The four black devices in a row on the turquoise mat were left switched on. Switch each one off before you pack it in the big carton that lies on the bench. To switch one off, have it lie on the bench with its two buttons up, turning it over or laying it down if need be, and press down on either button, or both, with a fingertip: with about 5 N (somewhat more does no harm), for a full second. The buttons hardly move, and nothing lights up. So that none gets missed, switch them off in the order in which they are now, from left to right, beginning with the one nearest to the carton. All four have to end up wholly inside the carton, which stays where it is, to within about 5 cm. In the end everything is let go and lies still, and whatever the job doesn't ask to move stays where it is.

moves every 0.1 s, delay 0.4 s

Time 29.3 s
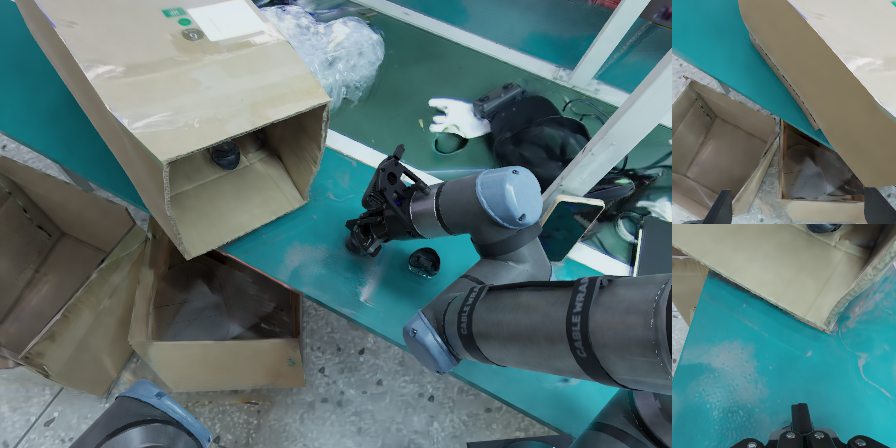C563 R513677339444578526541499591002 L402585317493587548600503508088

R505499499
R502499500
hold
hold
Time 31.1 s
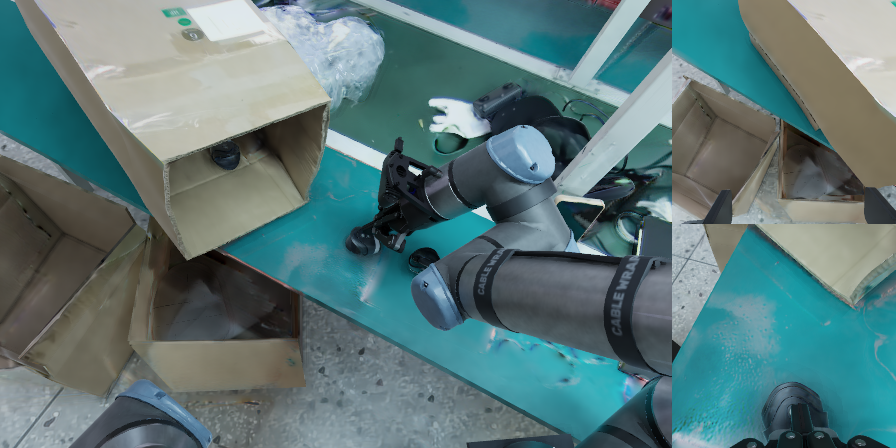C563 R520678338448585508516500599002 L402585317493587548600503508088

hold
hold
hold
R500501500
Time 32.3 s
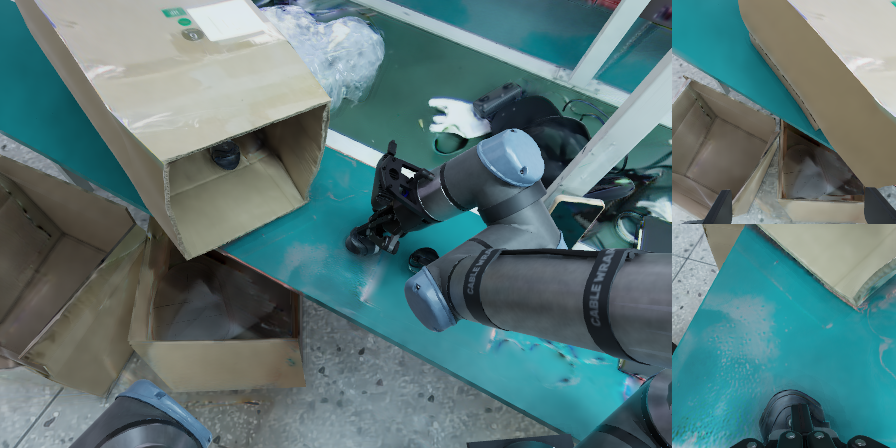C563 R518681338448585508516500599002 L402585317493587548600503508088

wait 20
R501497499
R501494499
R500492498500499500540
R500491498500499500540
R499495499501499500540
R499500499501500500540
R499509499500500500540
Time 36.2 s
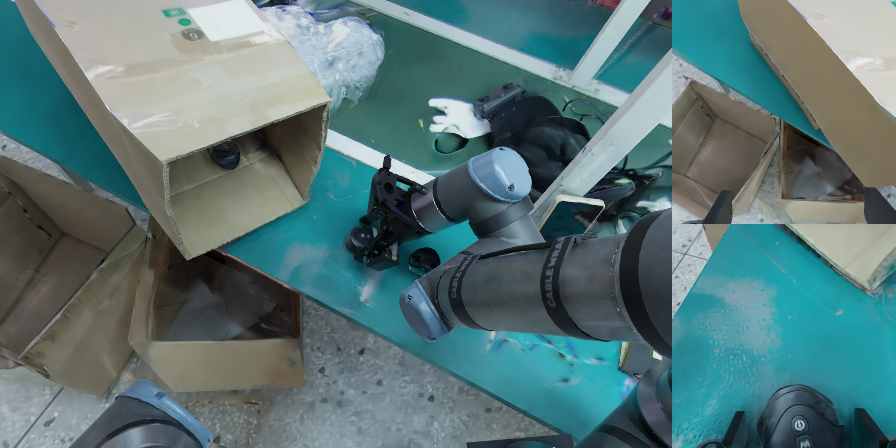C563 R518689337448585508515500599075 L402585317493587548600503508088

R501500499500500500460
R500500500500500500460
R500500500500500499460
hold
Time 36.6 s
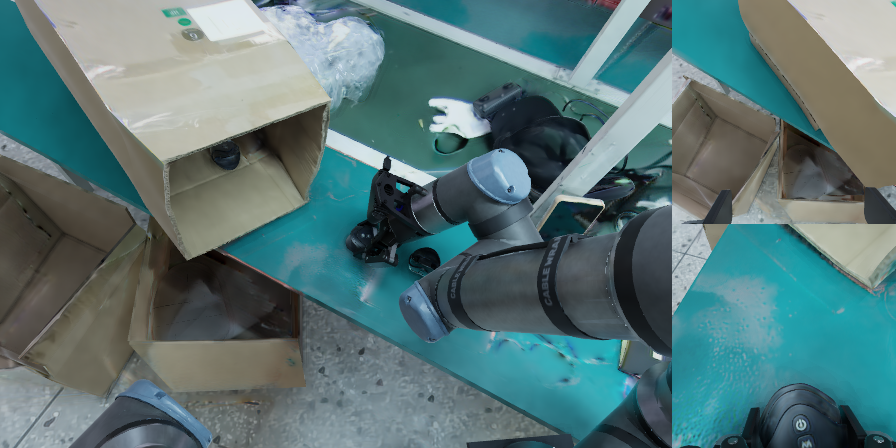C563 R518689337448585508515500599057 L402585317493587548600503508088

hold
hold
hold
hold
hold
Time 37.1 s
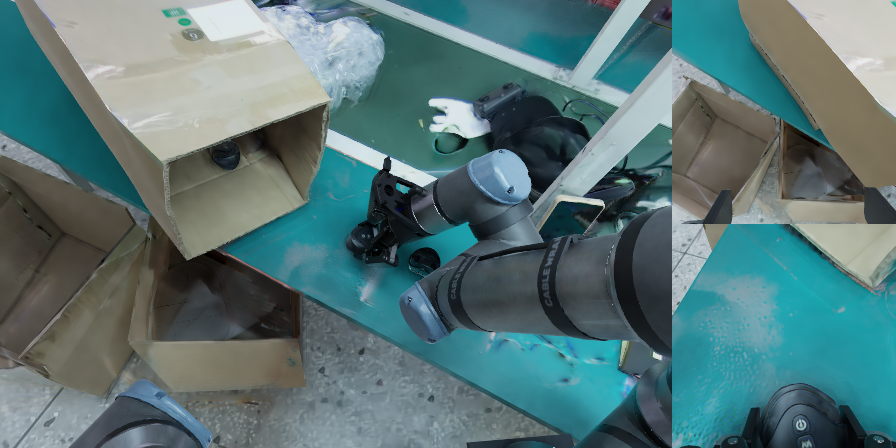C563 R518689337448585508515500599057 L402585317493587548600503508088

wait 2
R501486500499501501490
R503472500
R490463501500506506490
R477458503502511510490
R452464504503521518490
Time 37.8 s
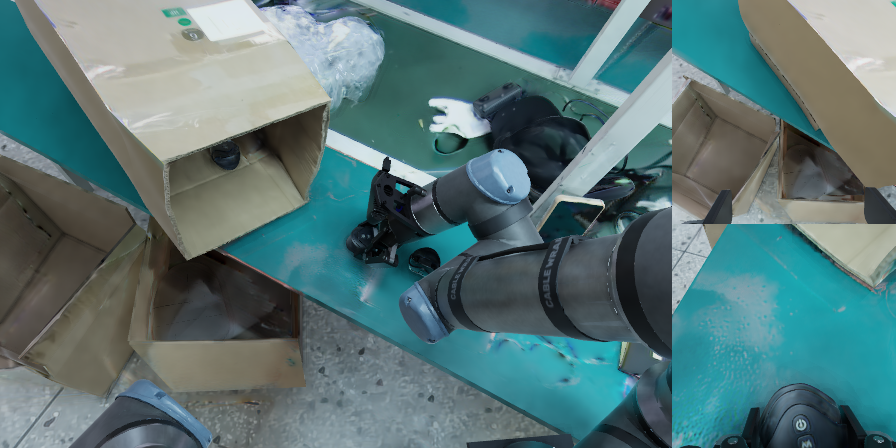C563 R518689337448585508515500599057 L402585317493587548600503508088

R430472503505529525490
R412478504506535531490
R399481504506540536490
R392483510506538535490
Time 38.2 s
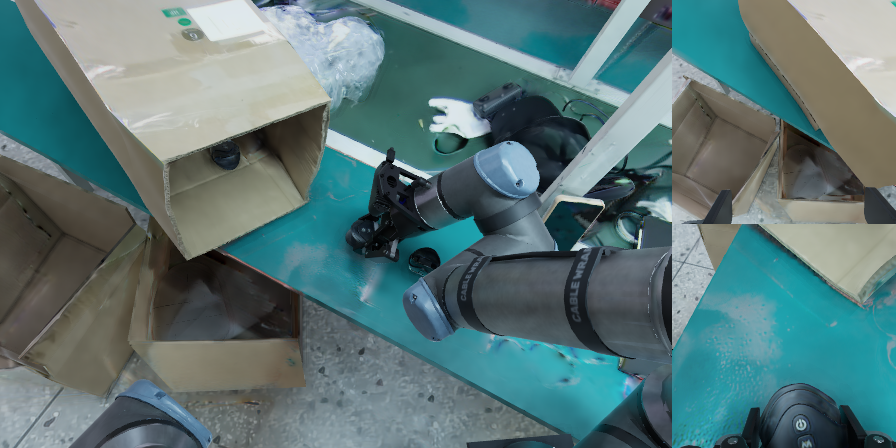C563 R516682337446583511520500598057 L402585317493587548600503508088

R389484516505535533490
R391486529504527526490
R393489541503519519490
R397492551501511512490
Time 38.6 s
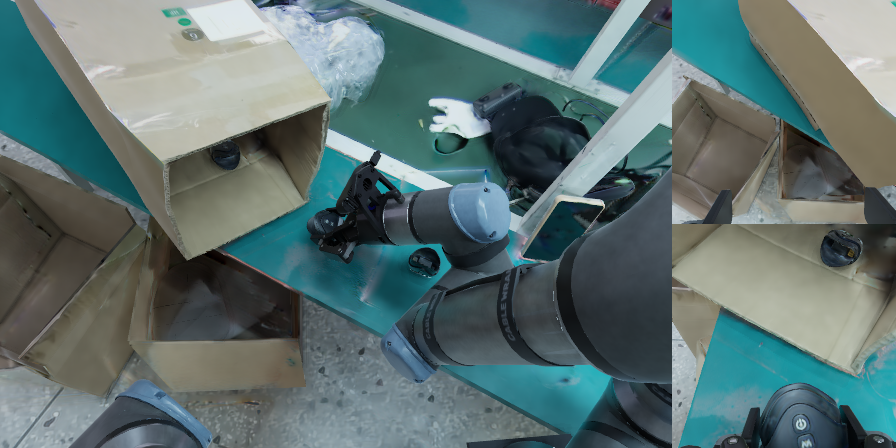C563 R500678339436571528542501591057 L402585317493587548600503508088

R399493559501506507490
R407496559500503504490
R414497557
R433505547
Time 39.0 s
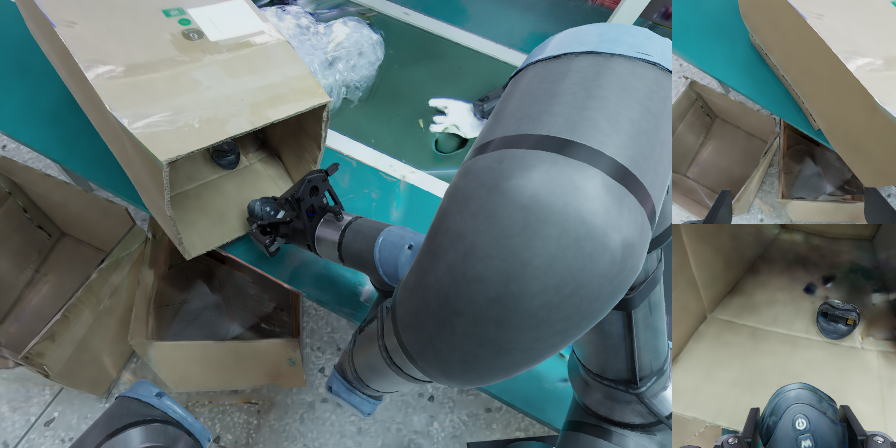C563 R474674344431553550563510577057 L402585317493587548600503508088

R450513537
R468513524
R481510515
R490506508
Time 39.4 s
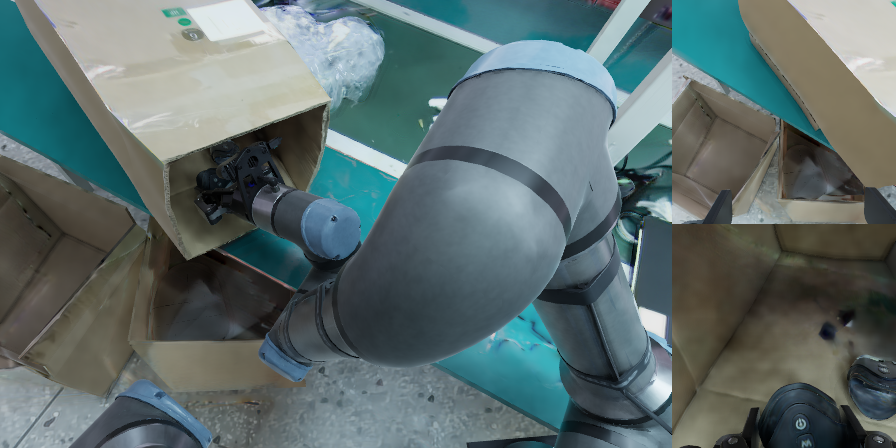C563 R448673359431549554567514573057 L402585317493587548600503508088

R495503504
R498501502
hold
hold
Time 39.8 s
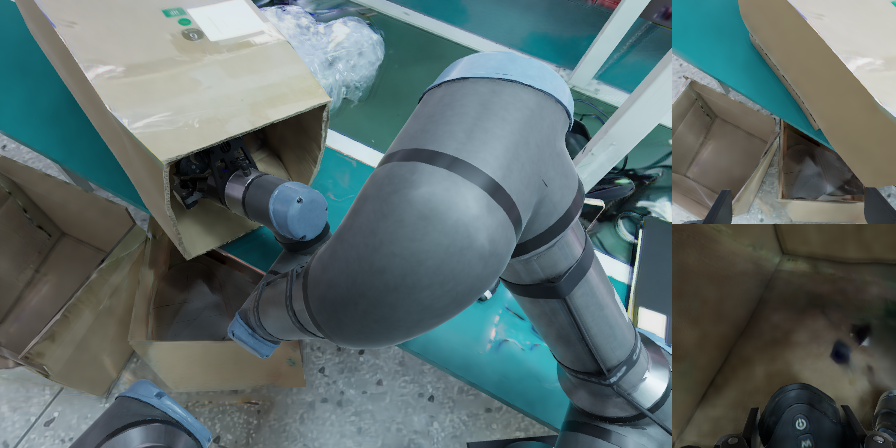C563 R439676366431548554567514573057 L402585317493587548600503508088

hold
hold
hold
R500500500500500500514
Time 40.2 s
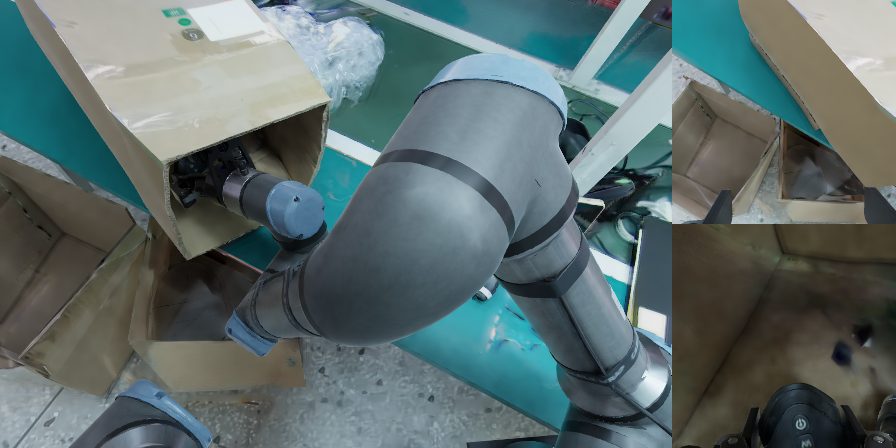C563 R438676367431548554567514573057 L402585317493587548600503508088

R500500500500500500510
R500500500500500500510
R500500500500500500510
R500500500500500500510
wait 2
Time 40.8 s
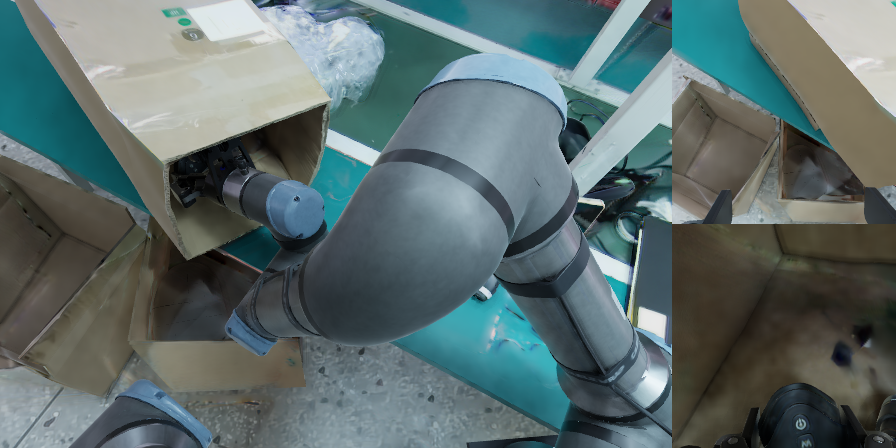C563 R438676367431548554567514573057 L402585317493587548600503508088

hold
hold
hold
hold
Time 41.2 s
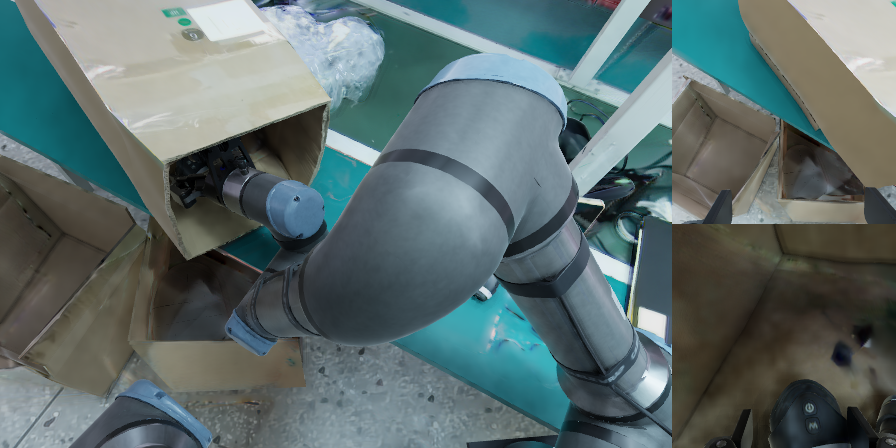C563 R438676367431548554567514573067 L402585317493587548600503508088

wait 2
R511497490
R522495481
R542491462500500500509
R558487446501500500509
R571487434500501500509
R579488427500502500509
R588490429499510499500
R594492433498518498500
R602495442496530496500
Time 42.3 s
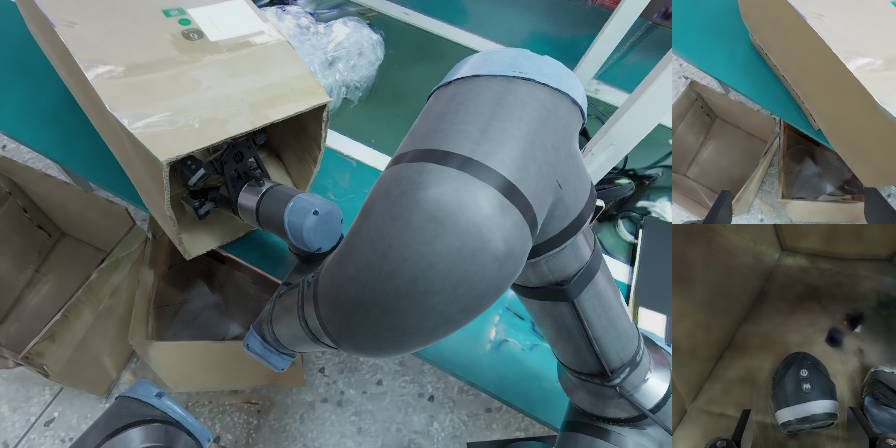C563 R444676362431549554567514573067 L402585317493587548600503508088

R608496451495540494500
R608497459494546494500
R607497464495548493500
R596496470496544494500
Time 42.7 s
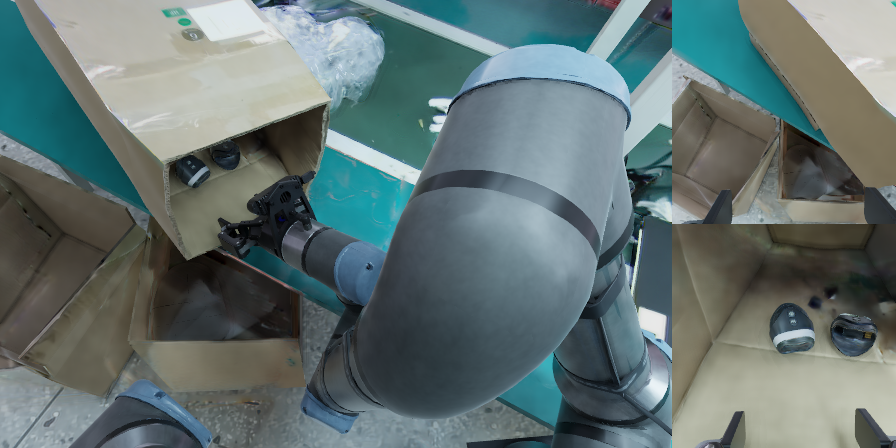C563 R467673342436550558572514568076 L402585317493587548600503508088

R586495474498540494500
R576496478499536495500
R570497479498533495500
R571498479498534495500
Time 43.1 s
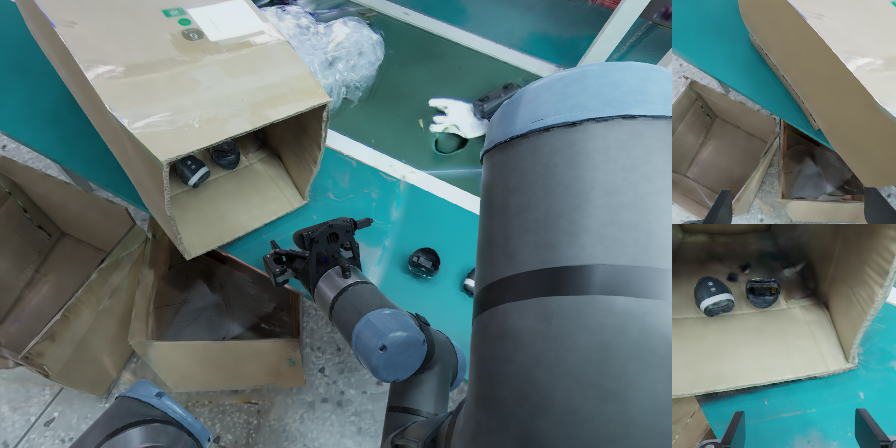C563 R492674331463558573592512537076 L402585317493587548600503508088

R575499477497536495500
R583499474496539495500
R589498472496543494500
R585497473496540494500
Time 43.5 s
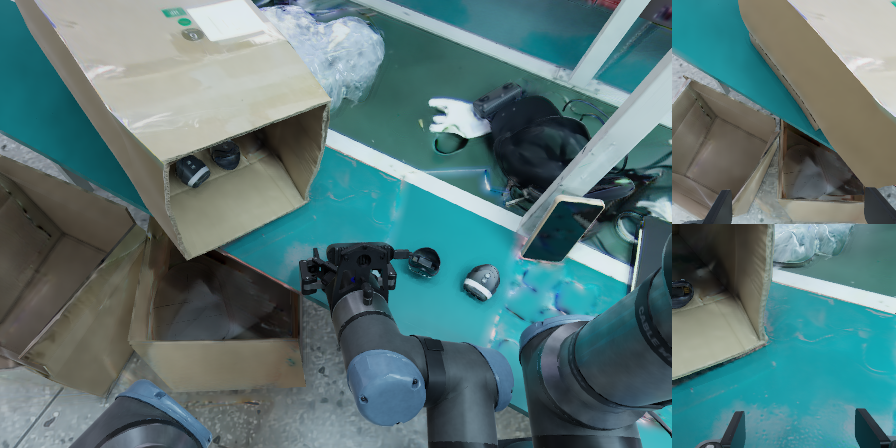C563 R510673325489561578599508508076 L402585317493587548600503508088

R578496475497537495500
R559495481498528496500
R538496487499518497500
R521497493500510499500
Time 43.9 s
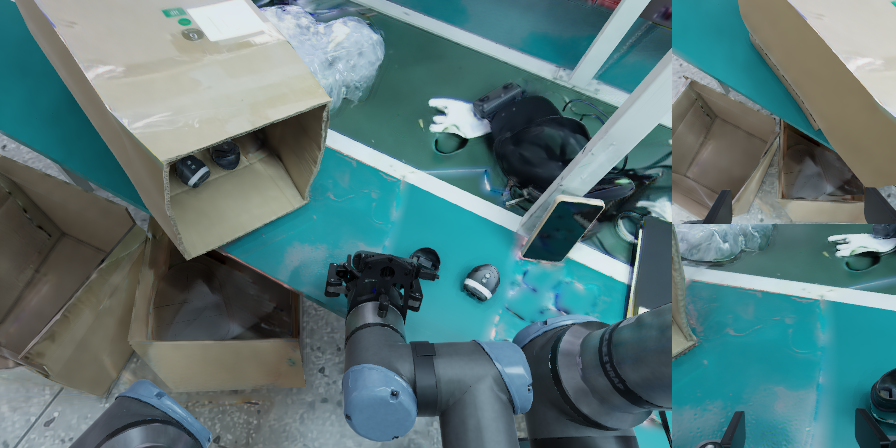C563 R525674320511564576598504482076 L402585317493587548600503508088

R510498497500505500500
R505499499
R502499499
hold
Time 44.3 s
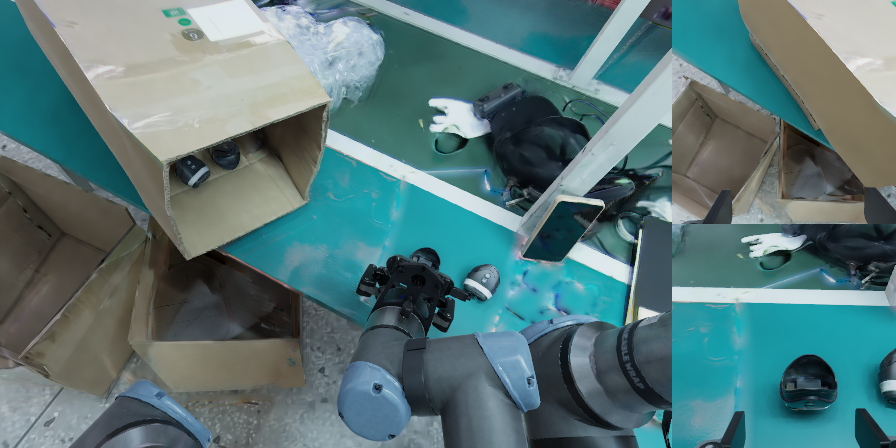C563 R540673315532565569591500458076 L402585317493587548600503508088

hold
hold
hold
hold
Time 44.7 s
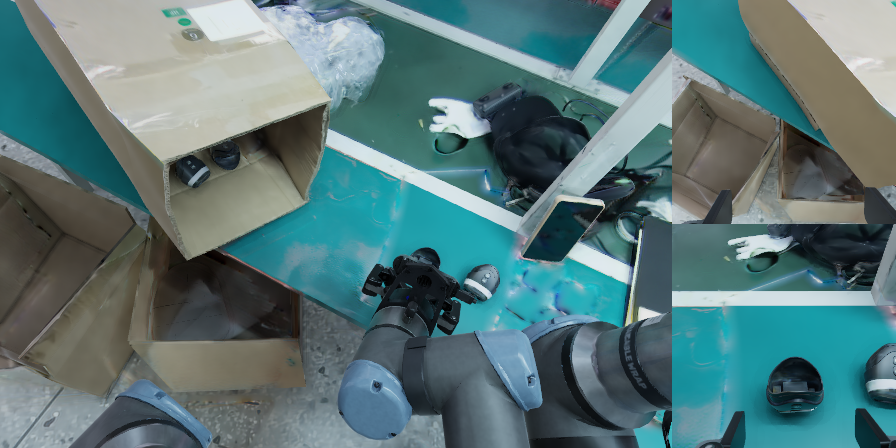C563 R542673315535565568589500455076 L402585317493587548600503508088

R502507507500502499500
R504513513500504499500
R509521521500507499500
R512527527500508500500
R515530529500507500500
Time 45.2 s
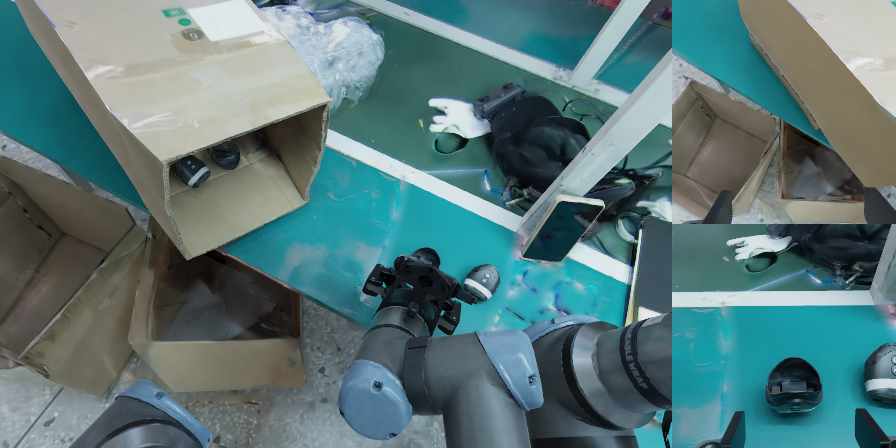C563 R542673314535565568589500454076 L402585317493587548600503508088

R516531529500505500500
R516528526500503499500
R516525523
R512518516
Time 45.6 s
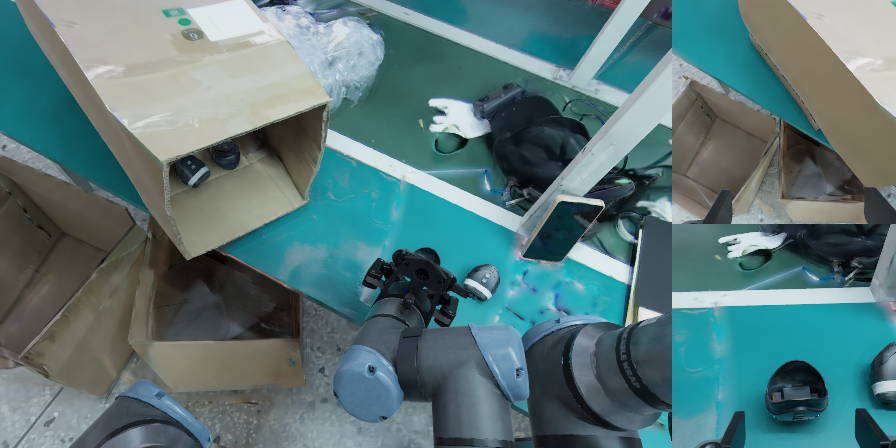C563 R543677319538565566587500451076 L402585317493587548600503508088

R509512510
R506507506500501500460
R504504503500501500460
R503502501500501500460
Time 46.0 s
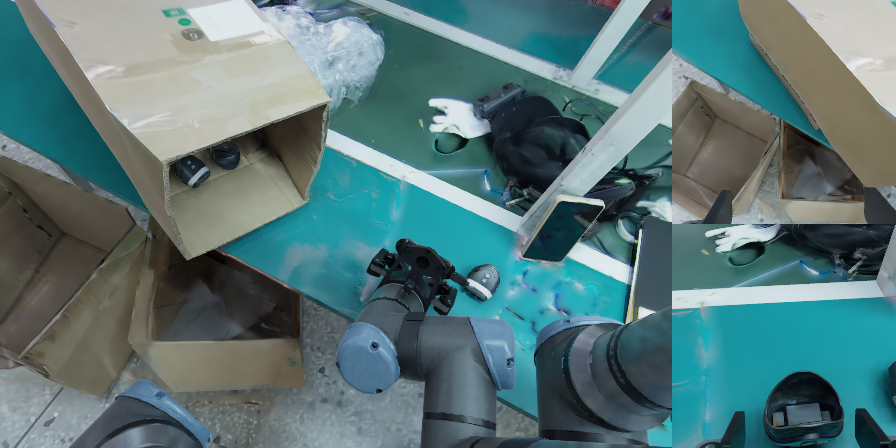C563 R546684325540565565585500448076 L402585317493587548600503508088

R503501501
R502501500500500500460
R502500500500500500460
R501500500500500500460
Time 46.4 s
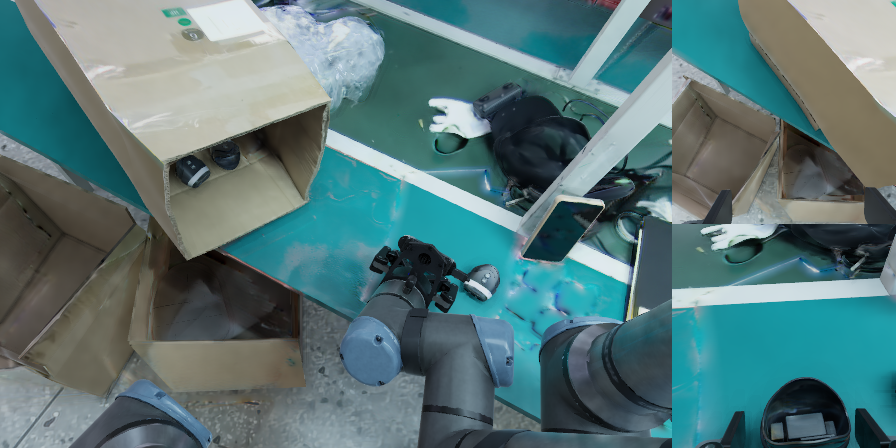C563 R548686327540565565585500447076 L402585317493587548600503508088

R501500499500500499460
hold
hold
hold
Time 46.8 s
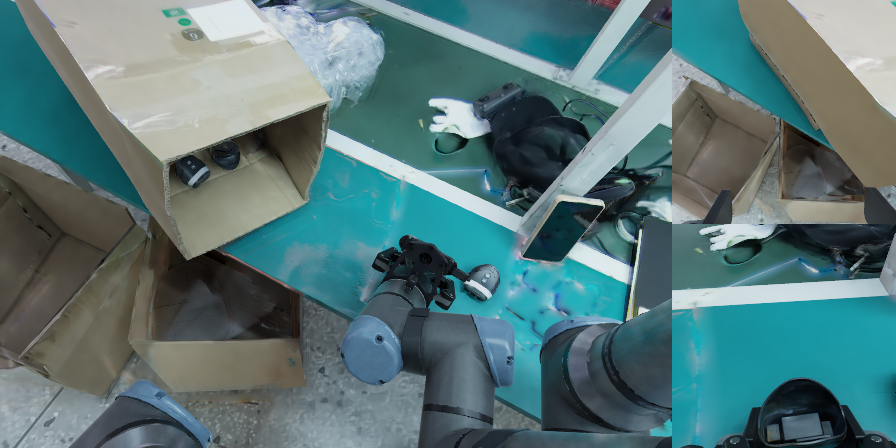C563 R548686327540565565585500447055 L402585317493587548600503508088

hold
hold
hold
hold
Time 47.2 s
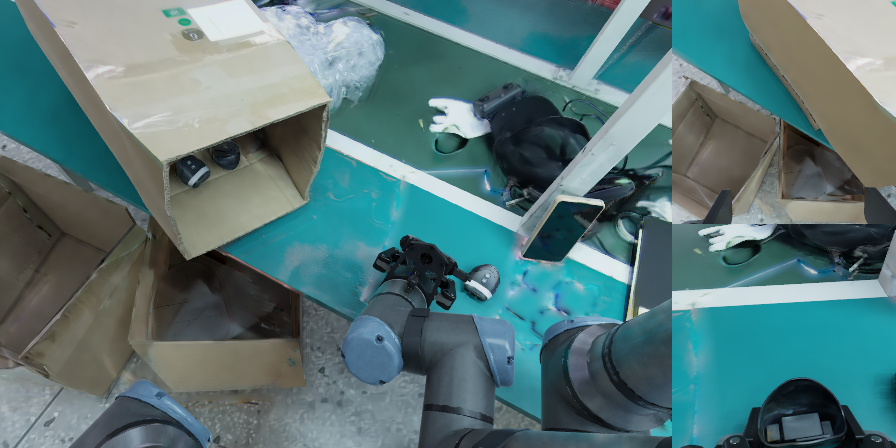C563 R548686327541564565585500447055 L402585317493587548600503508088

hold
R498490499499499501490
R497479499
R489476499491497504490
R481475500484495507490
R469483500471492511490
R458490500462489515490
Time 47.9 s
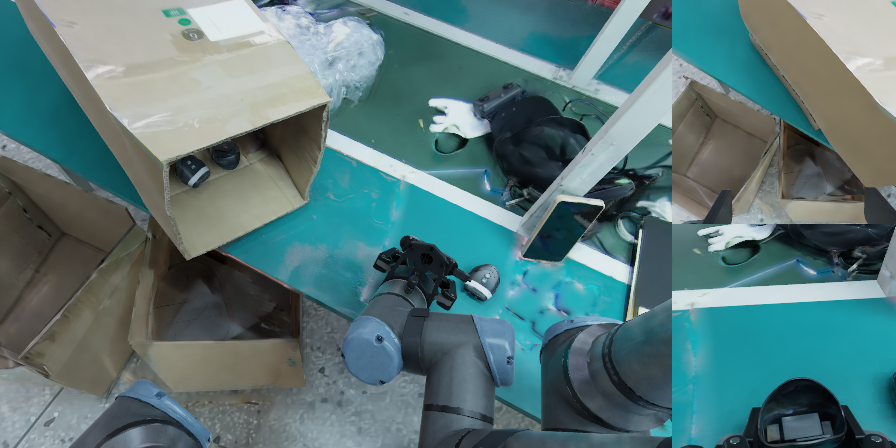C563 R549686327541564565585499447055 L402585317493587548600503508088

R449495500454486518490
R443497500450485521490
R440497501449484522490
R439497501448484523490
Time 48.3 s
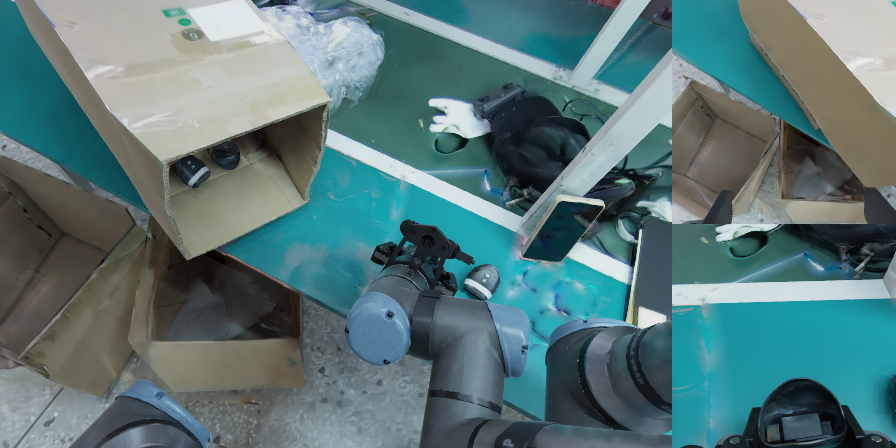C563 R546681327537571559586497449055 L402585317493587548600503508088

R441497501449484523490
R443496501450485522490
R451502501457487520490
R458507501463490517490
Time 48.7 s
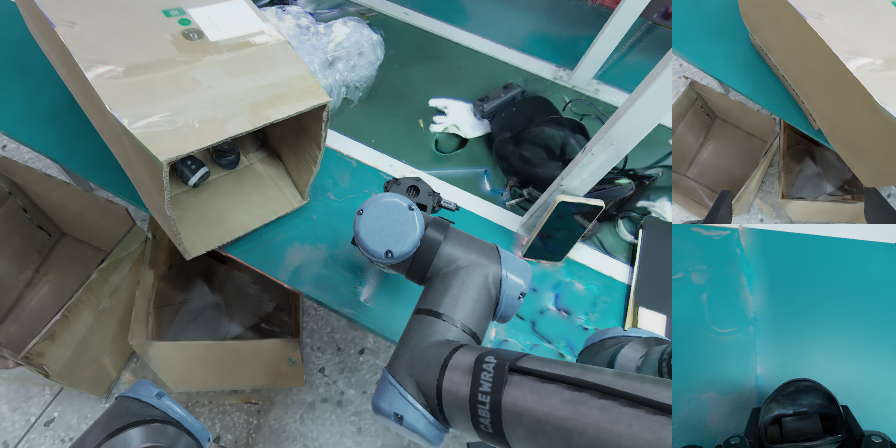C563 R533681326519595524592492462055 L402585317493587548600503508088

R470516501474493512490
R480524501483496508490
R488521501490498504490
R493515501495499502490
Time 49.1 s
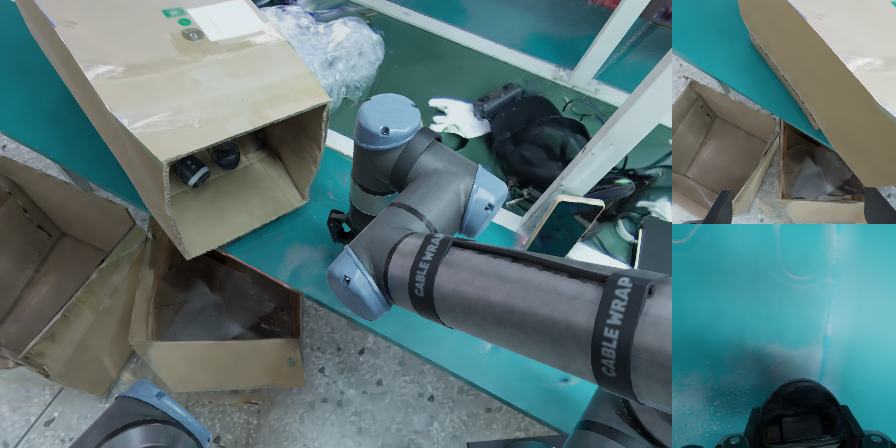C563 R520682326501599484597495477055 L402585317493587548600503508088

R496509501
R497504501
R498501500
hold
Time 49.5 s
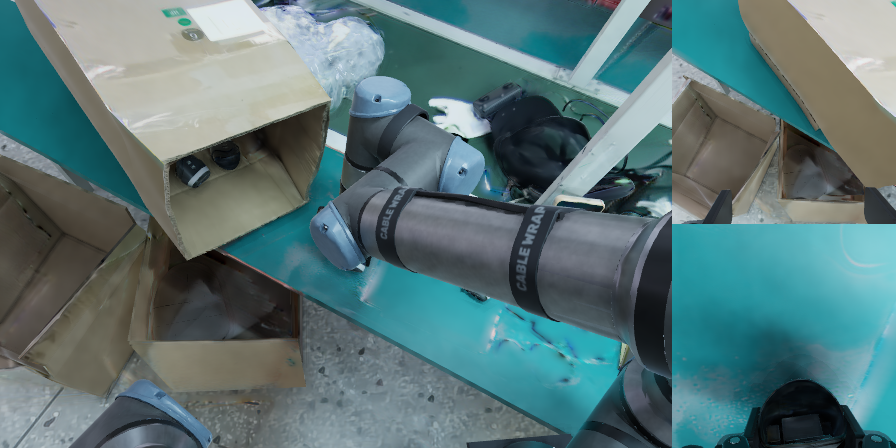C563 R515687326494594467598499482055 L402585317493587548600503508088

R499499500
hold
hold
R499499500500500500520
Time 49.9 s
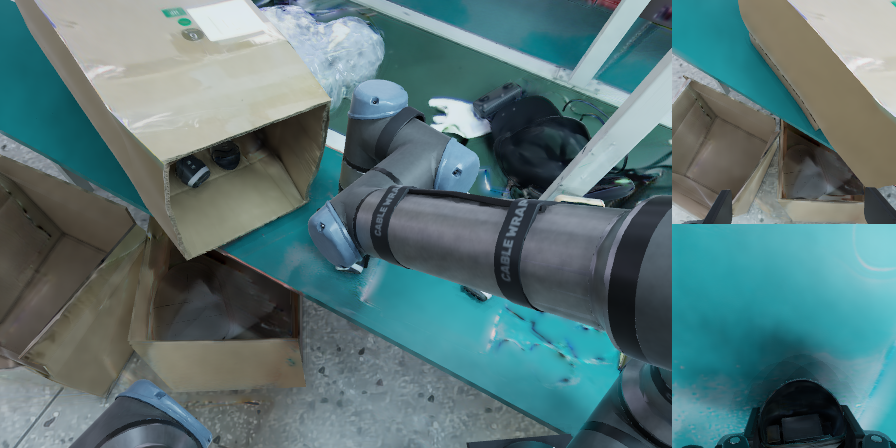C563 R514688326494594466598500482055 L402585317493587548600503508088

R499499500500500500520
R500499500500500500520
R500499500500500500520
R500499500500500500519
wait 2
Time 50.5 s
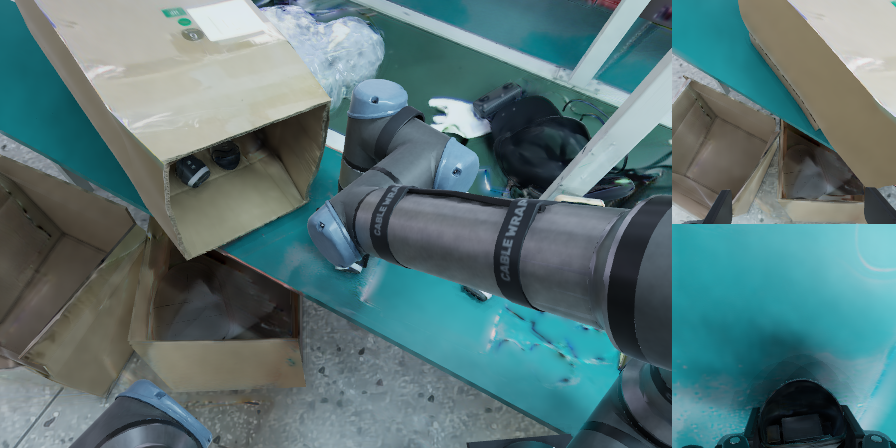C563 R514688326494594466598500482055 L402585317493587548600503508088

hold
hold
hold
hold
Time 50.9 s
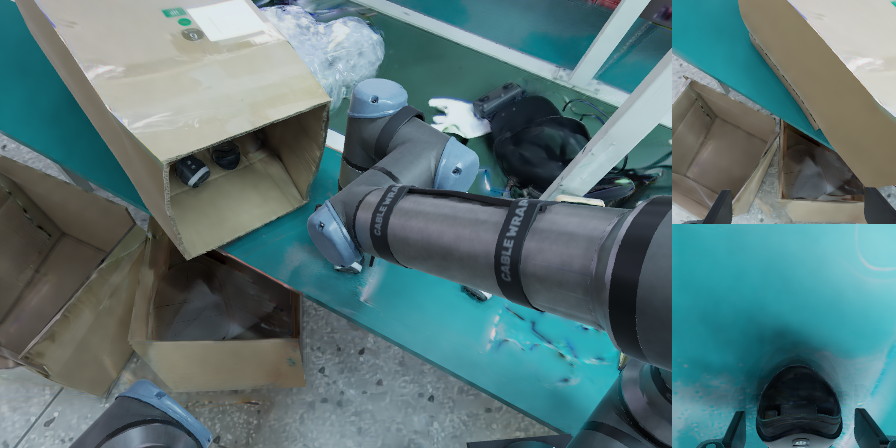C563 R514688326494594466598500482075 L402585317493587548600503508088

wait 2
R501488501
R501475503
R501461504503499500460
R501451505506499499460
R501457502515499498460
R500467499523498497490
R499482494533498495460
R498493491541497494460
R497500489547497494467
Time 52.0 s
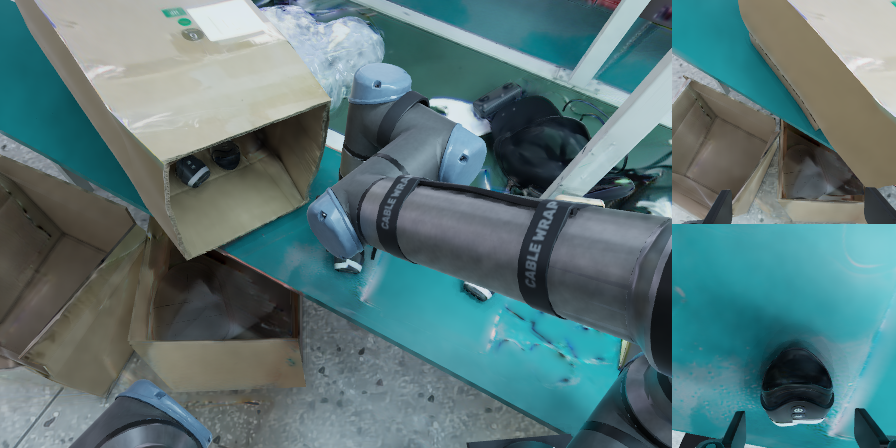C563 R514680327494594468598500483069 L402585317493587548600503508088

R497503489551497494467
R497504489549497494475
R497503490546497495489
R497502492538497496500
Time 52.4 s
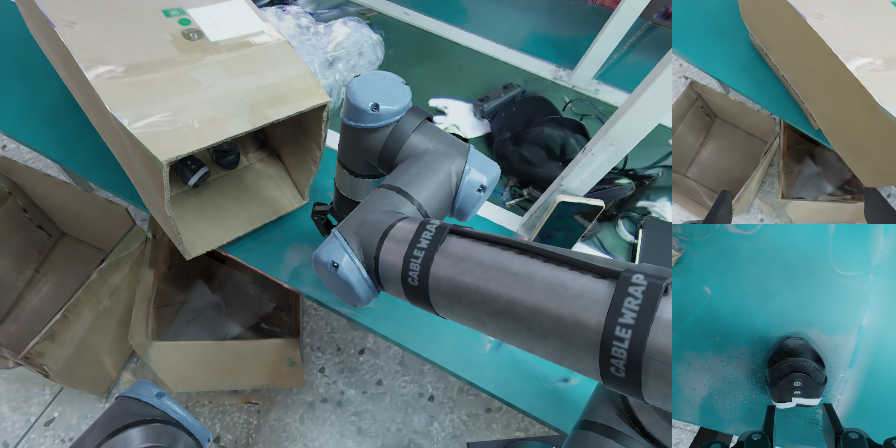C563 R513675326499600492599500485031 L402585317493587548600503508088

R498501493531498497500
R499500496521498498500
R499500497513499499500
R500500499507499500498
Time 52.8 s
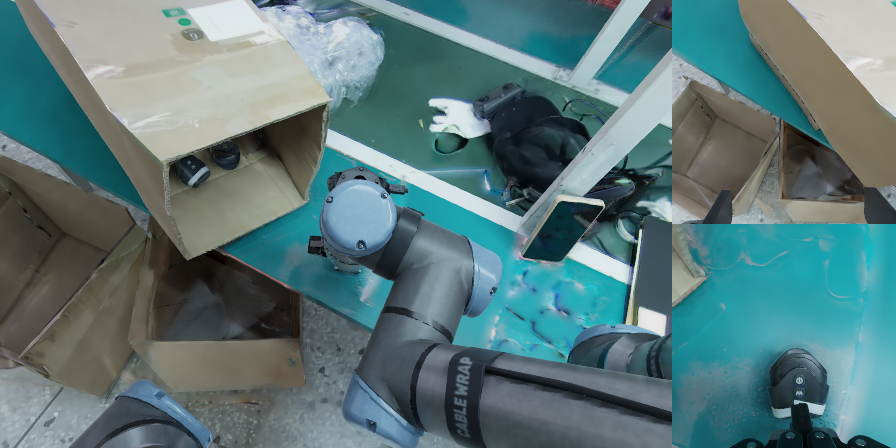C563 R513676323504596528599499487002 L402585317493587548600503508088

R500500499504500500498
hold
hold
hold
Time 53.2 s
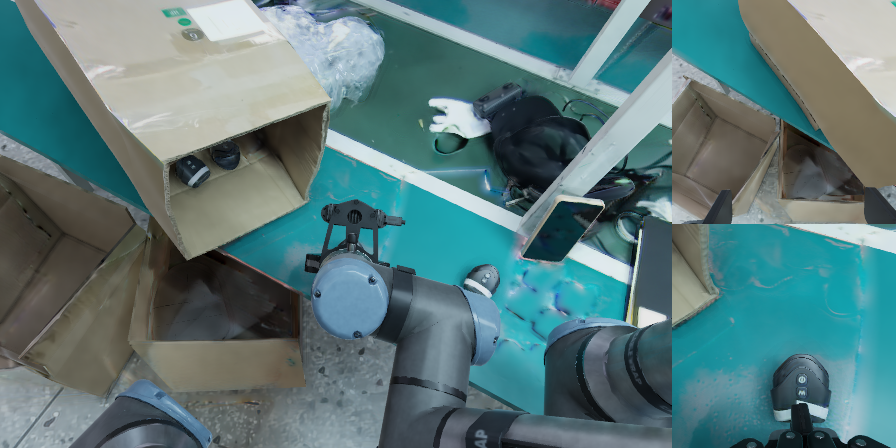C563 R512676322506586550599500489002 L402585317493587548600503508088

hold
hold
hold
hold
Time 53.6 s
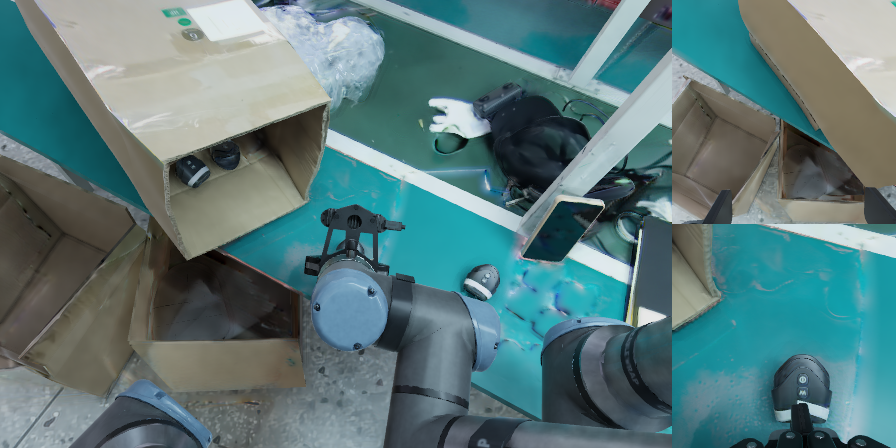C563 R512676322506585553599500489002 L402585317493587548600503508088

R502502508
R504504517
R505507522
R505508526
R504510522
R503512518
R502510512
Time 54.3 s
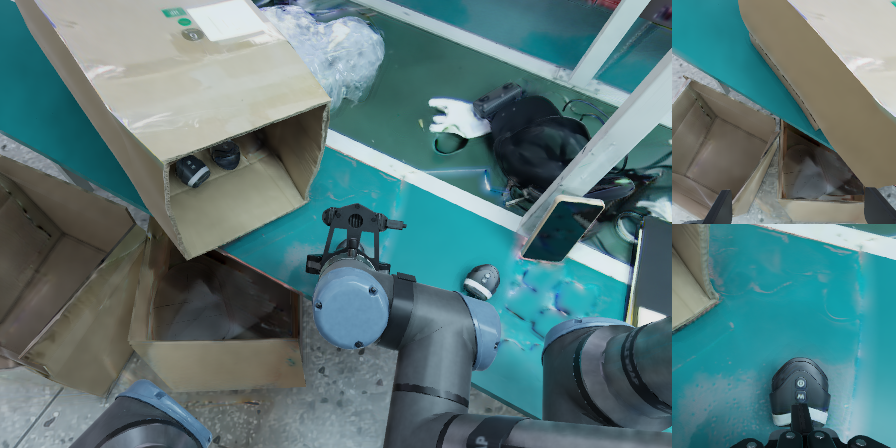C563 R513676323506585553599500489002 L402585317493587548600503508088

R501507508
R501504504
R500502503
hold
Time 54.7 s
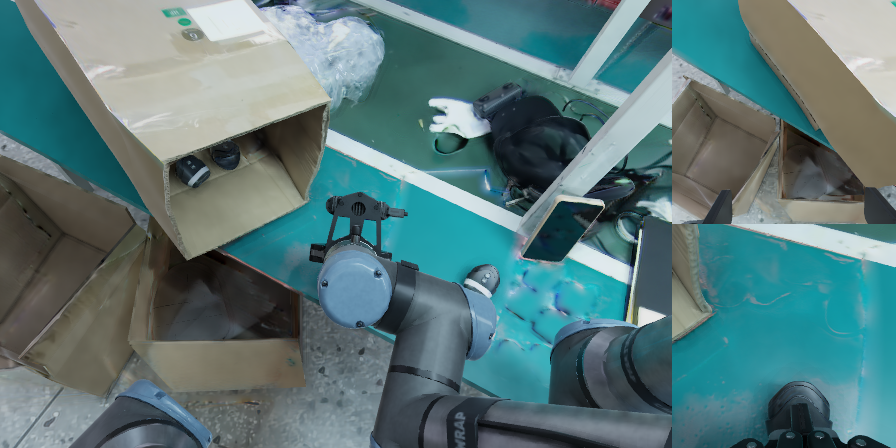C563 R514678328506585553599500489002 L402585317493587548600503508088

hold
hold
R500501500
R500502500
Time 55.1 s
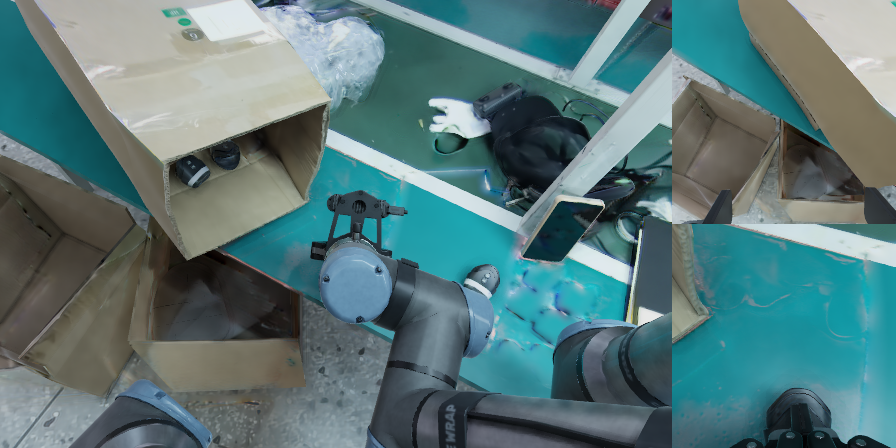C563 R514680330506585553599500489002 L402585317493587548600503508088

R500503500
R500503500
R500503499
R501503499
R501503499
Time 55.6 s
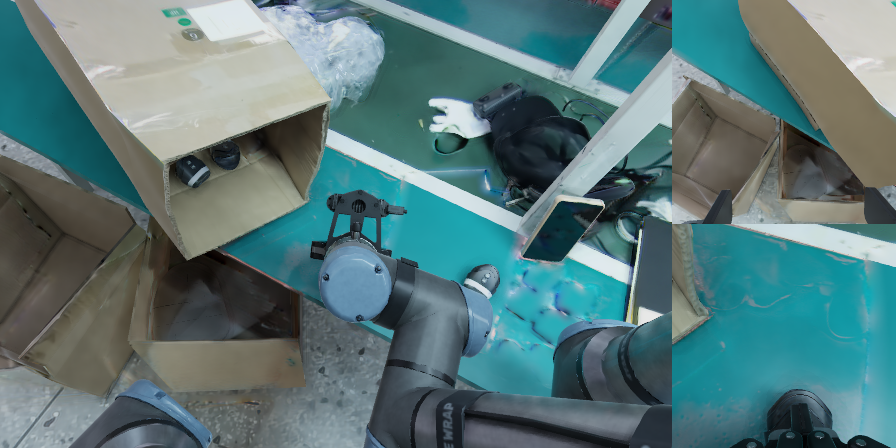C563 R514680330506585553599500489002 L402585317493587548600503508088

R501503499
R501503499
R502502499
R502501498
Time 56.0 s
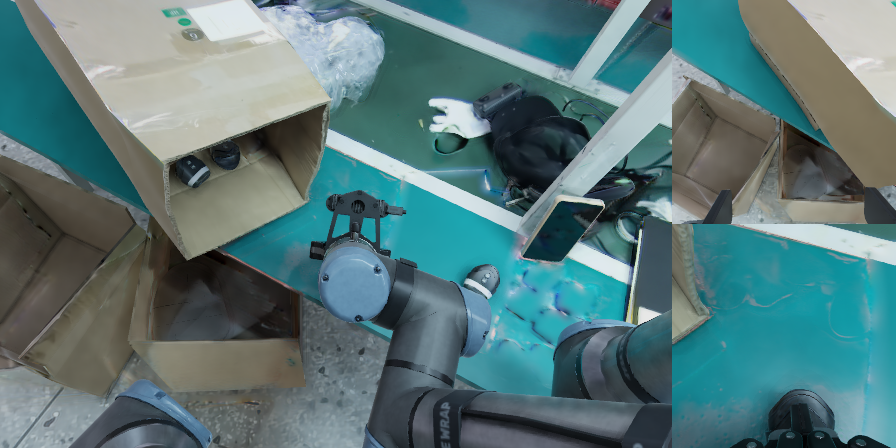C563 R513681330505585553599500489002 L402585317493587548600503508088

R502501498
R502500498
R502500498
R502500498
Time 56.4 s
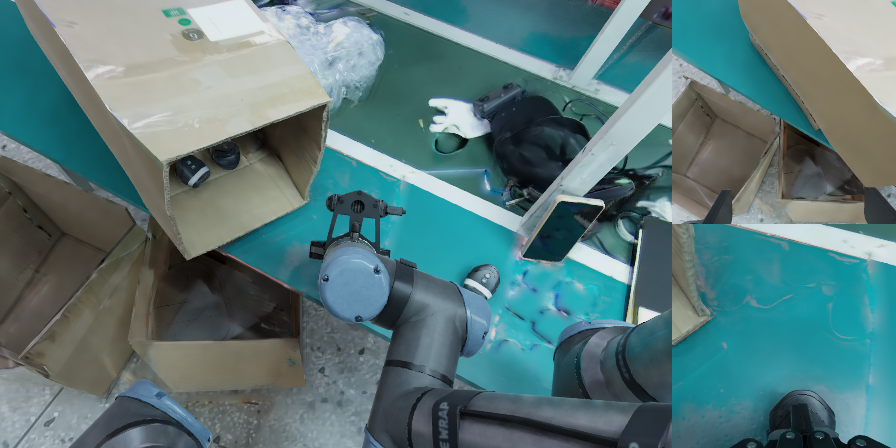C563 R513681331505585553599501489002 L402585317493587548600503508088

R501500499
hold
hold
hold
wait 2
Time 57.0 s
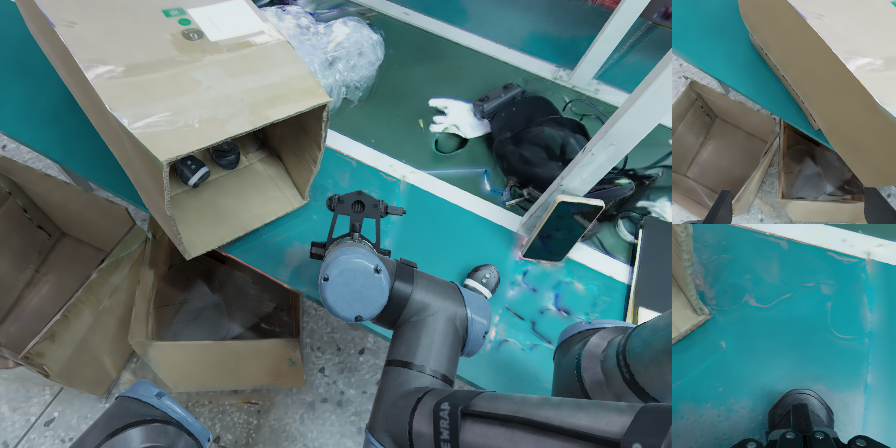C563 R514681330506585553599500489002 L402585317493587548600503508088

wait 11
R501496499
R501493499
R501491499500500499540
R500491499500500500540
R500495500500500500540
R499500500500500500540
R499509500500500500540
R499516500500500500540
R500523500500500500533
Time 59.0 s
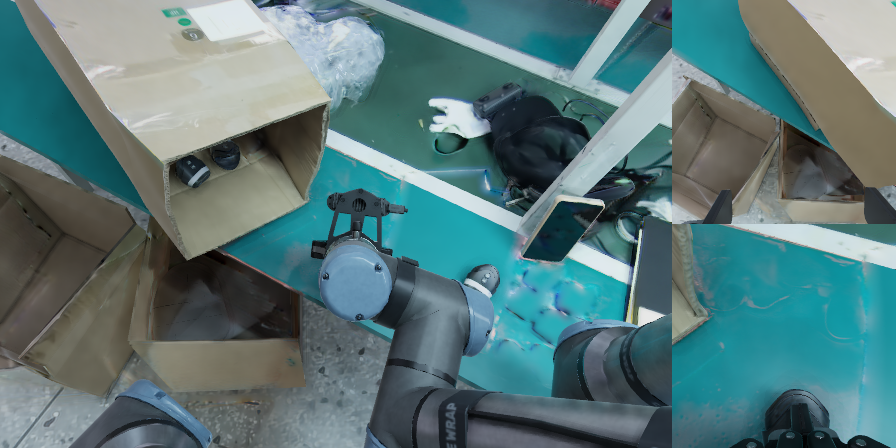C563 R514679330506585553599499489008 L402585317493587548600503508088

R501528499500500500533
R501527499500500500525
R501524499500500500511
R501517499
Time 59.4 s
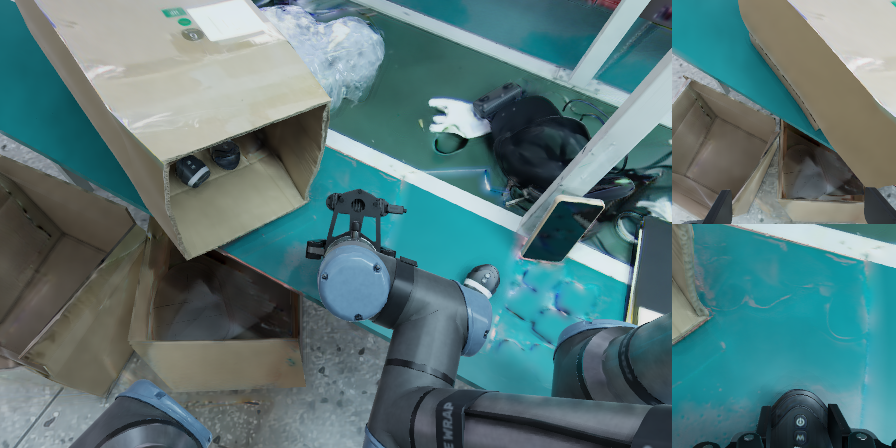C563 R514680330506585553599500489042 L402585317493587548600503508088

R501511499
R501506500500500500460
R501504500500500500460
R500502500500500500460
